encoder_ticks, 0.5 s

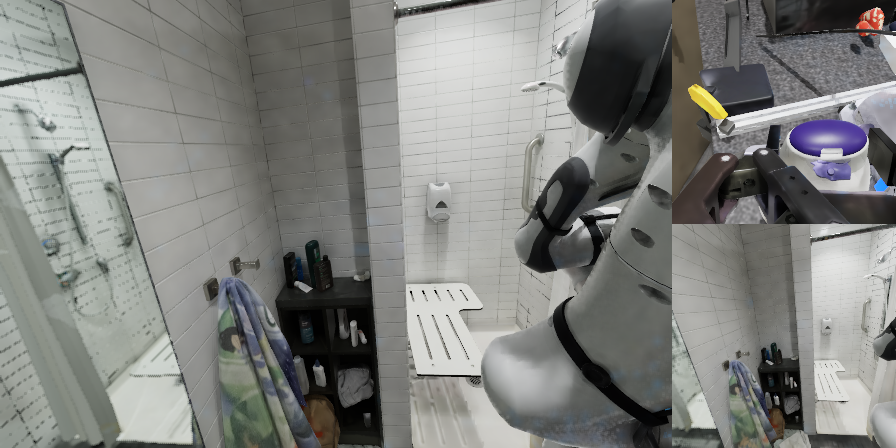R joints -28 -19 -23 -157 -30 85 -17, 7 -196 340, -80 26 -54, 30 95 1, 62. Camera -165 320 757, 95 -19 -26, -23 -97 -11
1729,1835,1790,259,1710,3019,1860,62

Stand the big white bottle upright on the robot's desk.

1722,1851,1783,235,1688,3060,1868,22
